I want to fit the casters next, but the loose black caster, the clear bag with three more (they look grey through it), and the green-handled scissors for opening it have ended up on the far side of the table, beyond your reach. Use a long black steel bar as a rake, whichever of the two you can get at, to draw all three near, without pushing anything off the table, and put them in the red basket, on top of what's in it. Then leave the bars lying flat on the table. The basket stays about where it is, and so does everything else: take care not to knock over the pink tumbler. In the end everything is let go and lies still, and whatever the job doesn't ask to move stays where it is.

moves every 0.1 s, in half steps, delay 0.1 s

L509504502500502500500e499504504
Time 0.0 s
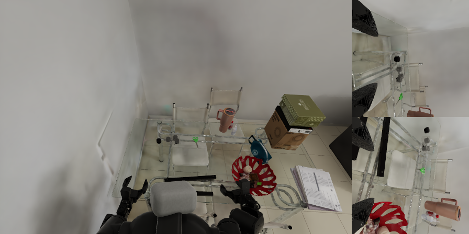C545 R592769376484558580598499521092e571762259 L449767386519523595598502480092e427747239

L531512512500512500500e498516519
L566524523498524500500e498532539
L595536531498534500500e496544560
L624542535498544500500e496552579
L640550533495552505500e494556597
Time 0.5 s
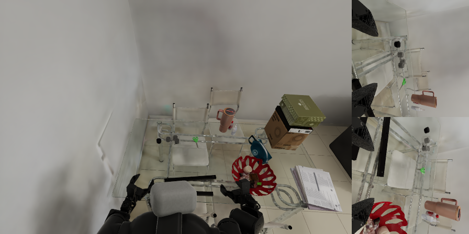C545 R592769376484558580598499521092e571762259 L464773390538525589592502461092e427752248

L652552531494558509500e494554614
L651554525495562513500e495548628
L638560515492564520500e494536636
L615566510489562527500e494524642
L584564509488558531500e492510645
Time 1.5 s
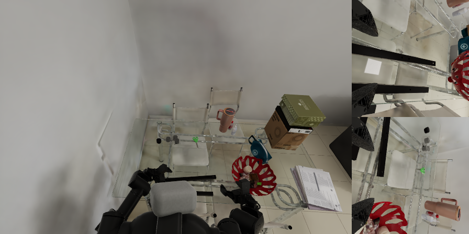C545 R592769376484558580598499521092e571762259 L505805397570570513514504401092e424760310

L451512531490514529500e495466575
L456506524492510522500e495472554
L471502516495504513500e496482531
L487502507497500507500e499492515
L496502501
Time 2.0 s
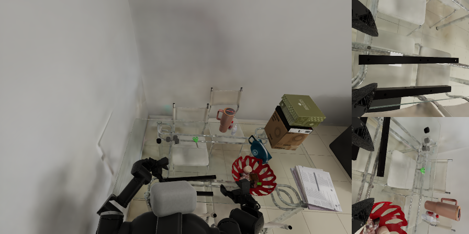C545 R592769376484558580598499521092e571762259 L497806402558581504507500400092e423754324

hold
hold
hold
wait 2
L500520500500500500464
L500540500500500500464
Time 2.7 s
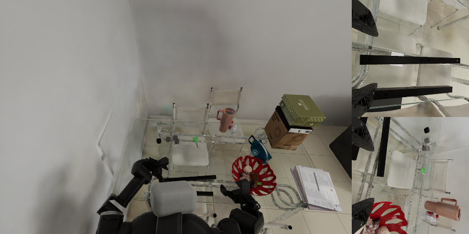C545 R592769376484558580598499521092e571762259 L497807402558581504507500400090e423754324

L501552496500500500469
L501548494498500500484
L503538493
L501526496
L503522495
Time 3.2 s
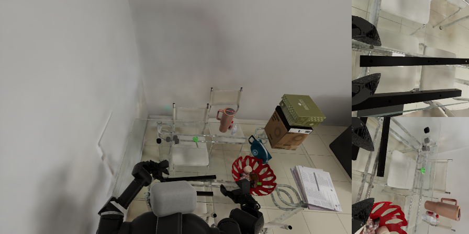C545 R592769376484558580598499521092e571762259 L497816402557582504507500400057e424755323

L501520496
L503520495
L501520496
L503518495
L501518496
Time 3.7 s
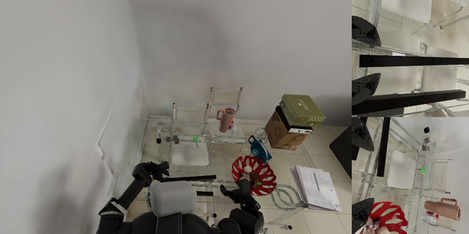C545 R592769376484558580598499521092e571762259 L497820402557582504507500400057e425756322

L503514495
L501510496
L503504497
L503504497
L503502497
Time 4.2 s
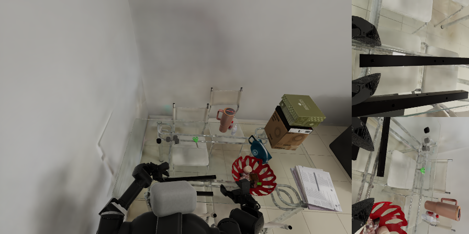C545 R592769376484558580598499521092e571762259 L497822401558582504507500400057e425756322

hold
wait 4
L500500500500500500460
L500500500500500500460
L500500500500500500460
L500500500500500500471
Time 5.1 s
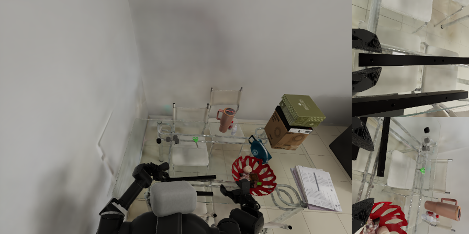C545 R592769376484558580598499521092e571762259 L497822401558582504507500400025e425756322

L500500500500500500476
L500500500500500500476
L500500500500500500476
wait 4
L496490501500492500490
L495478503500486500490
L491476508502476500490
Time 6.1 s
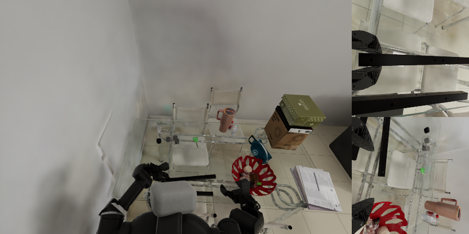C545 R592769376484558580598499521092e571762259 L496821401557582505512498401025e426757320

L488478513504468499490
L490488508502464498490
L491490508502462498490
L491492508502462498490
L491492508502462498490
